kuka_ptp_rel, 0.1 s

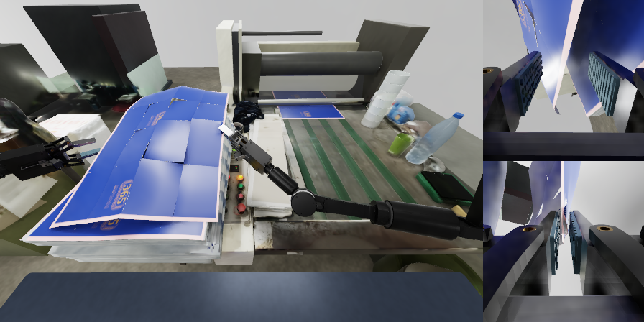R joints -30 60 -99 -73 35 24, 608 64 312, 66 71 25, -41 7 91, 9. L joints 24 -2 -66 -9 -74 29, 588 557 256, 67 -73 -15, 1 20 -98, 43. Torso joints 297. Base. Camera 110 1 647, 71 0 -70, 0 -100 -1

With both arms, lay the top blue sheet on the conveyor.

R: GRIP(0.0)
L: PTP_REL {A1 -0.68, A2 -0.38, A3 -1.29, A4 1.33, A5 1.50, A6 -0.56}
L: GRIP(41.7)
